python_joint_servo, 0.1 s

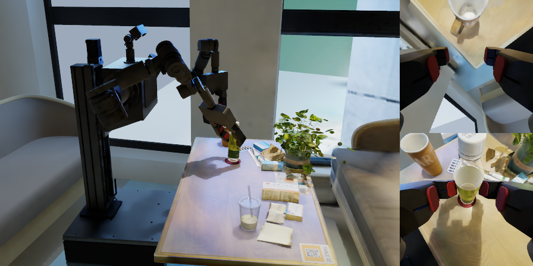R joints 23 108 128 79 96 -12 -128, 505 116 115, 38 46 -80, 76 -64 -1, 38. L joints -148 -62 125 -113 -73 132 -21, 383 423 137, 1 -2 -100, -71 -70 1, 106. Camera 517 -1776 850, -10 93 -34, 99 10 0
right.servo_j([0.398, 1.879, 2.235, 1.370, 1.678, -0.206, -2.231])
right.gripper.move(0.038)
left.servo_j([-2.585, -1.076, 2.181, -1.974, -1.272, 2.311, -0.375])
left.gripper.move(0.106)

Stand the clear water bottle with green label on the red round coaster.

right.servo_j([0.385, 1.877, 2.232, 1.373, 1.617, -0.203, -2.179])
right.gripper.move(0.036)
